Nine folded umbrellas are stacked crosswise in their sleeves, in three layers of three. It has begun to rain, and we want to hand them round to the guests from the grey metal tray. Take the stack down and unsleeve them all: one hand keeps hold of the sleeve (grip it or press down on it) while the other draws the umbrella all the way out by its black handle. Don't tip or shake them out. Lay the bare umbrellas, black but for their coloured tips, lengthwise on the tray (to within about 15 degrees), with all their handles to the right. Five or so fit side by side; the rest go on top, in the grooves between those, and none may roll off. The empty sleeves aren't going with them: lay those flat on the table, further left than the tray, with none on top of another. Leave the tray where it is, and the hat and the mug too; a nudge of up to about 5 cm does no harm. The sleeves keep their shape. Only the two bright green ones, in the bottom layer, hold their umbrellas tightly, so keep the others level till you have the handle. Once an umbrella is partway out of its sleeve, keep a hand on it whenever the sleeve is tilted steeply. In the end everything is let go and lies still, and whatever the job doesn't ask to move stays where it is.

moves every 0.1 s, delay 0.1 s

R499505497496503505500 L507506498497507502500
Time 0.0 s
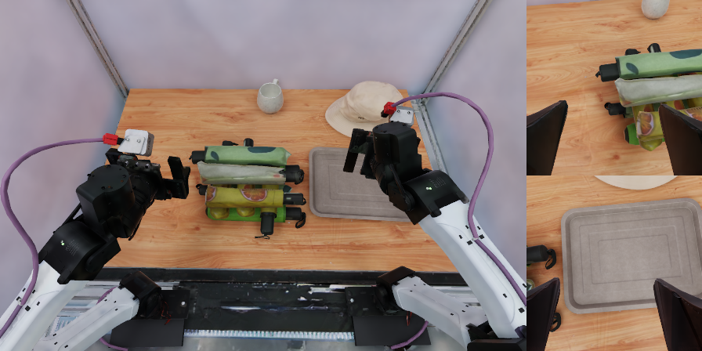C559 R565654354513555583598504482088 L447638342520528594598498480088

R497510493492507511500 L515511496493513503500
R494511492489513521500 L526519494489523504500
R493507493487519529500 L534523493485530505500
R491501497489524539500 L542527492482539507500
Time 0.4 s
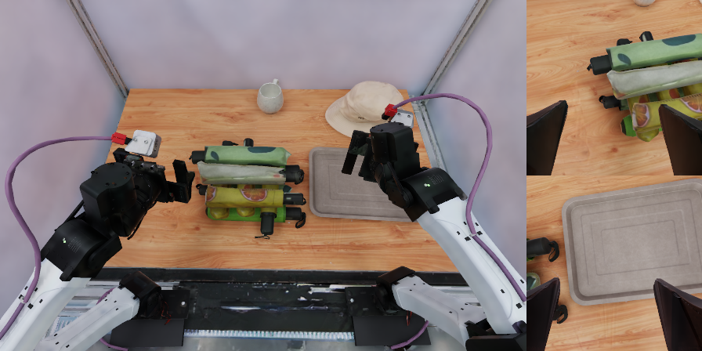C559 R564658352512564576596514474088 L452644341531537588595498467088

R489497499491527546500 L547527491479547509500
R488493502497525551500 L550527491479552512495
R487487506504524553500 L549527490479555515495
R489484507511521552492 L546526490481556519485
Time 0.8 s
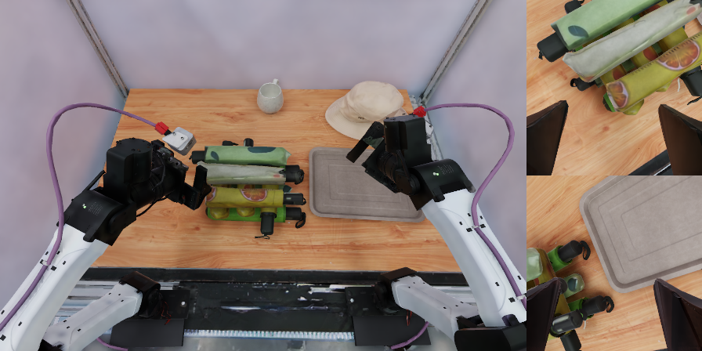C559 R563659353503571571572547450088 L464656341554562557574496433084

R491483507516519551492 L540524491484555521488
R494482507522516546487 L535521494488553524485
R497481508526515542492 L533518494491553524492
R498482506530514536491 L531516496494549523495
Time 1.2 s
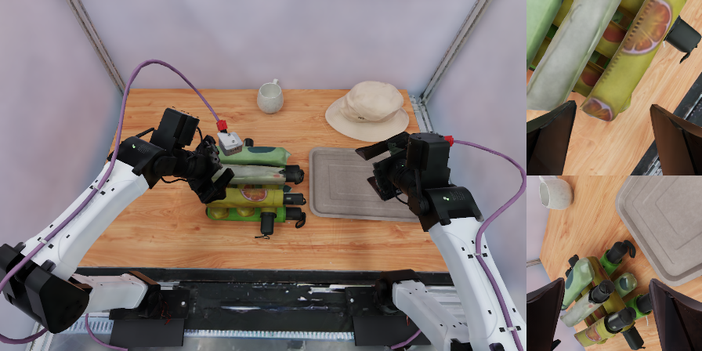C559 R563660352492558581534578448075 L475667343553583516536496407067

R501481505533513532500 L528515498496544521500
R502484504533511525500 L521510497499534516500
R502486503531510520500 L515504498501525511500
R501490502523507513500 L506498497501514506500
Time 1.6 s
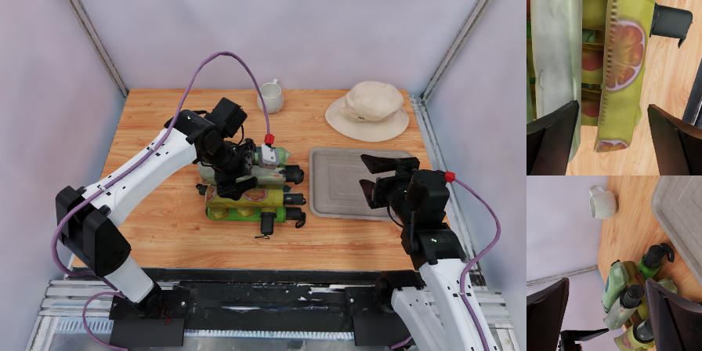C559 R562664351490534593508594466071 L485673343540592496500495400066

R501493501516505508500 L502493499501507502500
R501490502511504505500 L500493498501504501500
R502490503508503503500 L500494498
R502490503506503502500 L500494498
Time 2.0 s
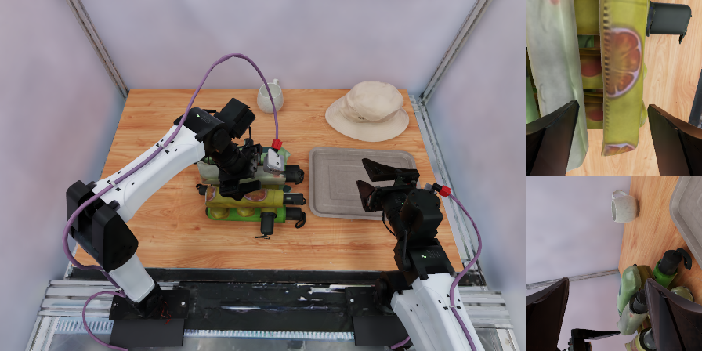C559 R562664351491525597502597475071 L485673344538592495495496400066

R502491503505502502500 L500494498
R502493503504502501500 L500494497
R502494502503502501500 L500494497
R502495502503502501500 L501495498
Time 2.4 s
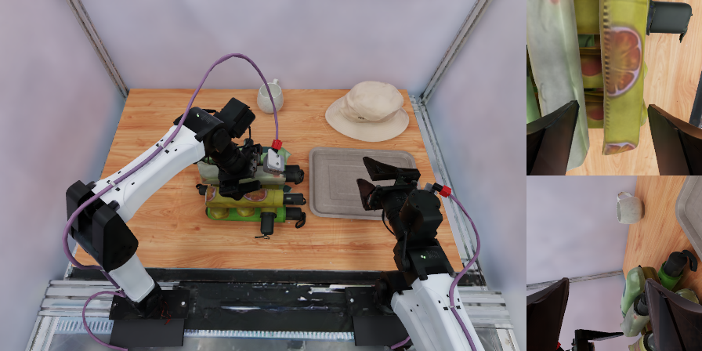C559 R562663351492522597502598478071 L485672344538592495494497400066

R501497501 L501496498
L500498499
hold
hold
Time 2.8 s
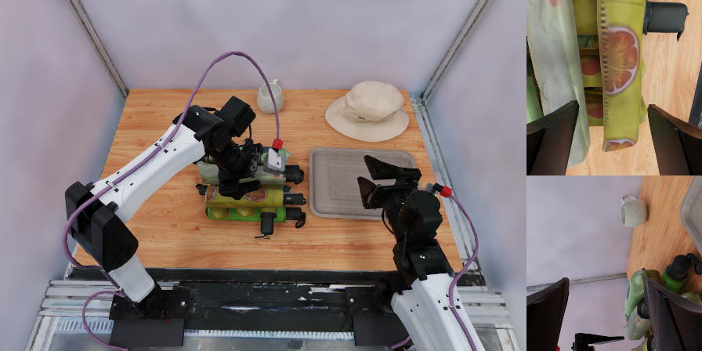C559 R563662352493520598501598480071 L485671343538592494493497400066

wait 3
L509509503502498498500
R500501500 L518517506504497497500
L524532504504496497500
L525544502502496498500
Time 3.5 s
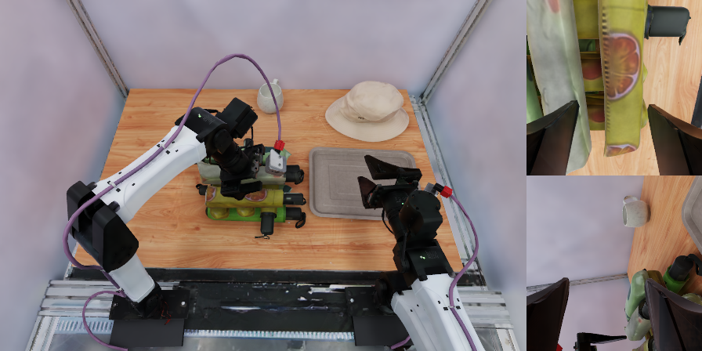C559 R563662352494520598501598480071 L489674343539592496493499400066

L520544501500496499500
L516539502500496500500
L512528502500497500500
L509521499
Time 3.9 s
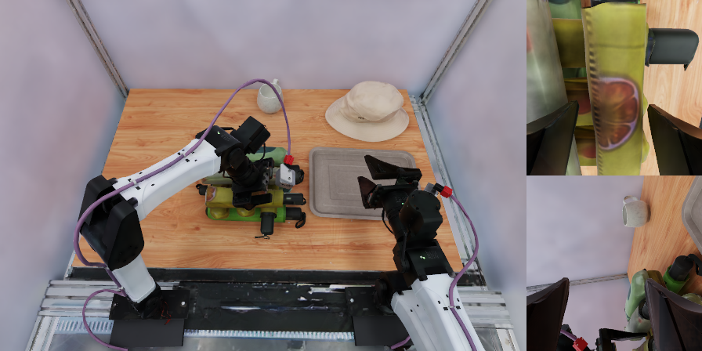C559 R563662352494520598501598480071 L493686342537593494493497400066

L504511498499498499500
L499506498499499499500
L498503499
L499503499
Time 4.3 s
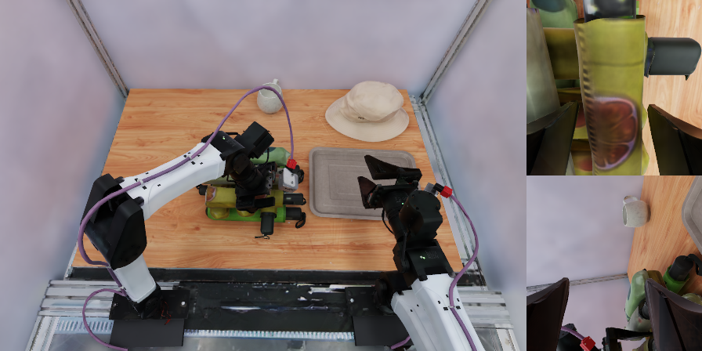C559 R563662352494520598501598480071 L494688341537593494493497400066

L499503498499499499460
L499503498499499499460
L499503498499499499468
L500503499499499499479
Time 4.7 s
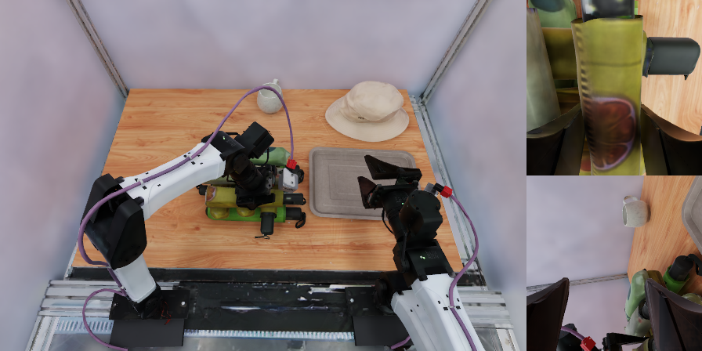C559 R563662352494520598501598480071 L494688341537593494493496400045

L500503498499499499479
L500503498500499499480
R502500501500501499500 L495494492497499501490
R504500502500503499500 L489486486494499504490
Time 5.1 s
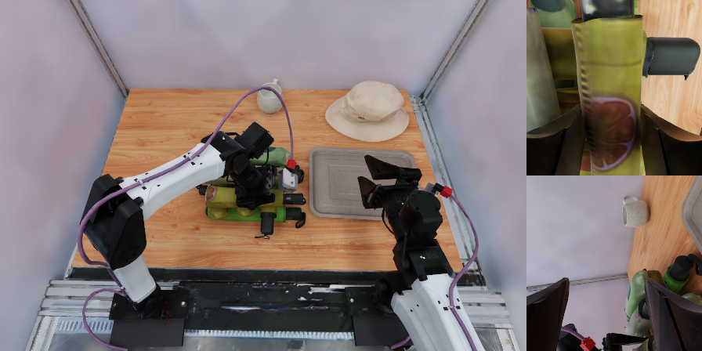C559 R563662352494520598501598480071 L494688341538592494493497400045

R503497503501506500500 L489467486494497506490
R502492504502508502500 L490448487494495507490
R493488503503510502500 L506432498500490503490
R486485503505511502500 L521426510506485500490
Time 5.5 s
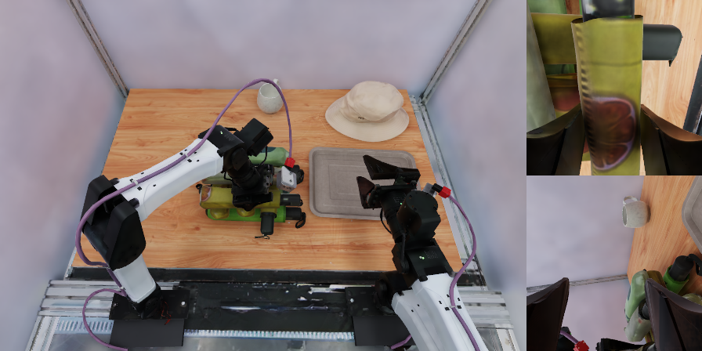C559 R561662352495520598500598480071 L492678339535593492497493400045

R473483501505508502500 L531442508507484500490
R467479501506508502500 L535458506507484500490
R469478501505507503500 L524477502504488501490
R472476502505505504500 L513486502503492501490
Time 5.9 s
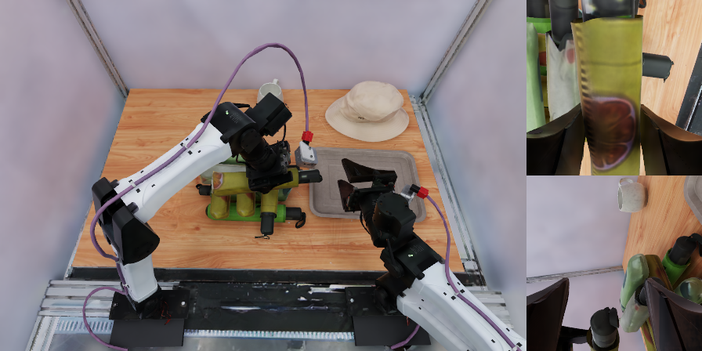C559 R545664350490522597505597478071 L505664341538592502507500400045

R487477503505505505500 L503488503502495501490
R497479503505505505500 L500486504503496500490
R502481503504505505500 L500485505504497499490
R502483503503504504500 L500486505504498498490
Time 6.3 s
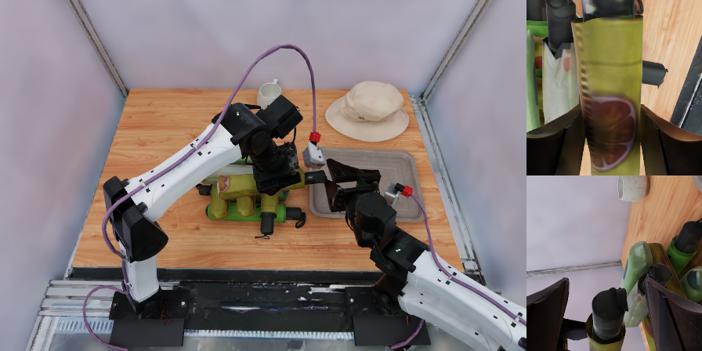C559 R540663350491522597505598479071 L506665341536593502509499400045

R502484503503504504500 L500486505504498498490
R503485503503503503500 L500486505504498498490
R503486503503503503500 L500486504504498498490
R503486503503503503500 L500488504503499499490
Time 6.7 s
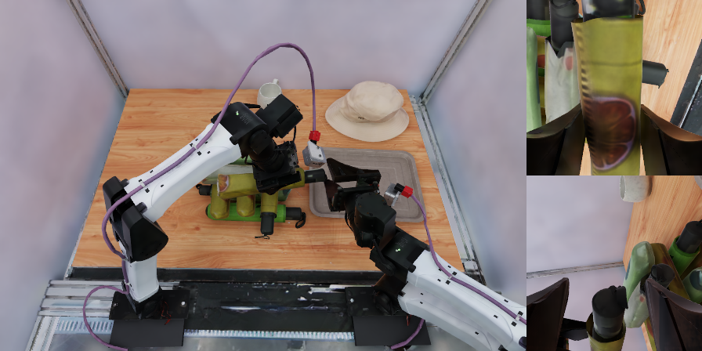C559 R540662350491521597504598479071 L506663342537593504511501401045

R502487502503503503500 L499493502
R502490502502502502500 L499496500
R501495501
L499502499
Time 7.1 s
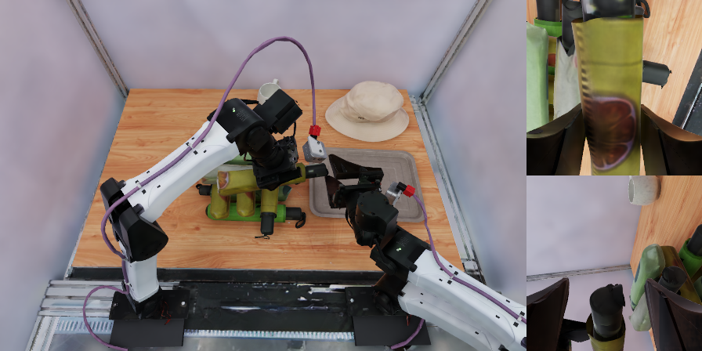C559 R541659351493518598501598482071 L506661342537593506511502401045

hold
R500502500
hold
R500502500
hold
R500502500
R500502500
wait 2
R493496502502502503492
R486489505504504506492
R478491505504503506487
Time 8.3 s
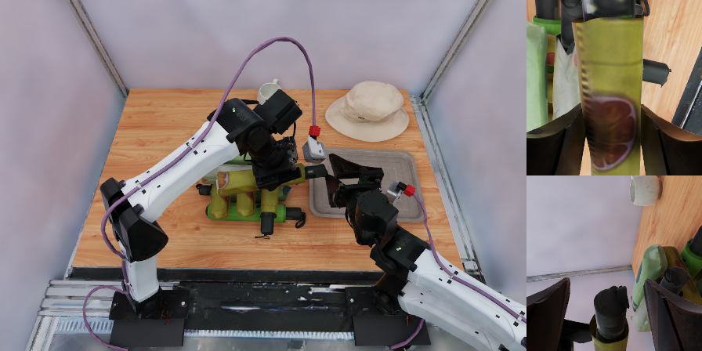C559 R540659351493518598500598482064 L506661342537593506511502401045

R473492504503502505492
R478494502503502504494
R483492499503502504500
R491494499502501502500
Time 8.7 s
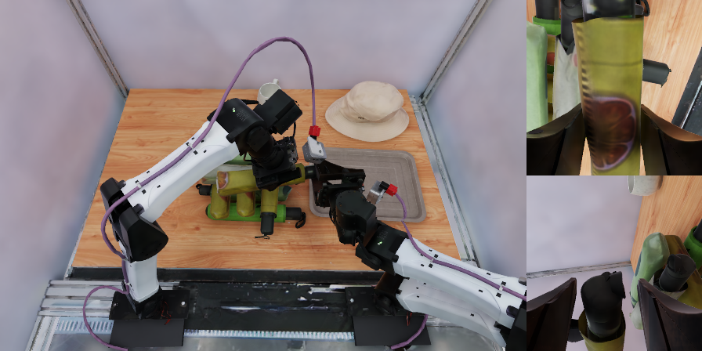C559 R530661352492518598500598482057 L506661342537593506511502401045

R497498498500500499500
R501498500500500499460
R502499500500500499460
R502499499500500499464
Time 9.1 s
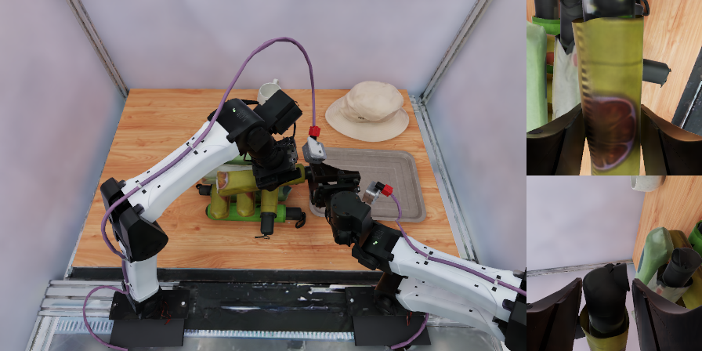C559 R529660352492518598500598482034 L506661342537593506511502401045

R501499499500500499477
R501499499500500499477
R501499499500500499477
R503504498498497497490 L498498501501501497490
R505510497497494494490 L495496502502503496490
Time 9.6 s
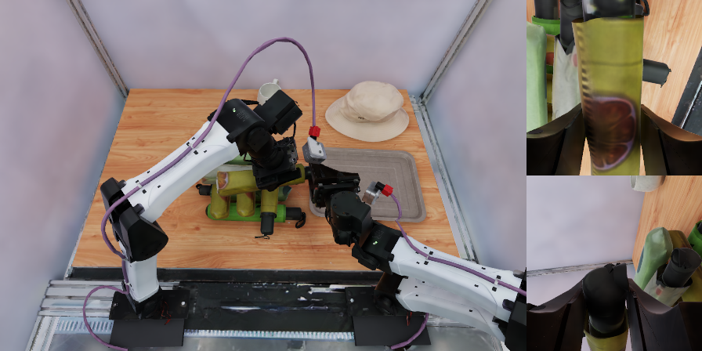C559 R529660352492518598501598482034 L506662342537593506511502401045

R514511497496490495490 L481496499502503496490
R520510497497487497490 L466490497504504496490
R532508498498487499490 L444488493504503498490
R537505499499485501490 L433487490504503499490
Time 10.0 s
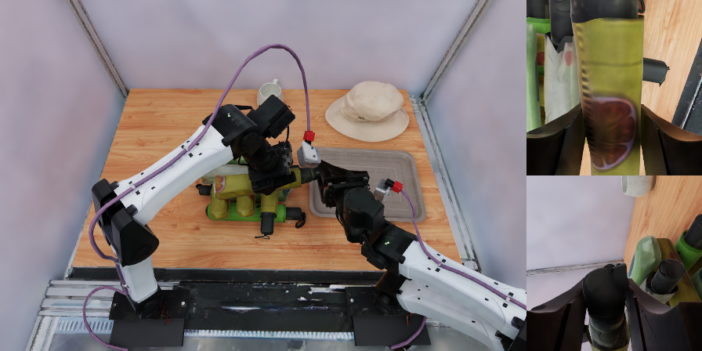C559 R539661353489521597504598479034 L499663340540592504509500400045

R541505501500486500490 L427491485501502501490
R542506502500487500490 L426495480499502502490
R541509506495489498490 L432500483499496501490
R542509511491491498490 L437503487500491500490
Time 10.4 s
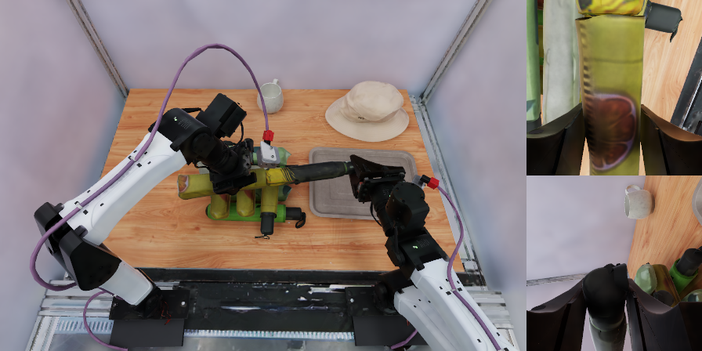C559 R561662356493523597504597477034 L477661339540591508513504401045

R544505520486494499490 L437511488500477499490
R547494529485497500490 L434518489500465500490
R550501537483501499490 L432527493500454499490
R552515541481505497490 L431532500501446498490
